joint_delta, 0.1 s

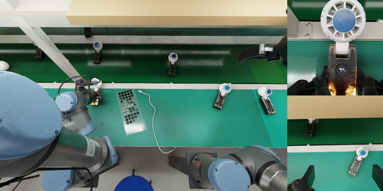R joints -72 -54 -113 -77 82 16, 370 -365 415, 45 0 -89, 0 -100 0, 88. L joints -62 -96 -159 10 77 23, 396 301 26, 47 0 -88, 2 -100 1, 44. Camera 79 -2 764, 40 1 -92, 1 -100 0

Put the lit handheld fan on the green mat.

L513505482518490519460
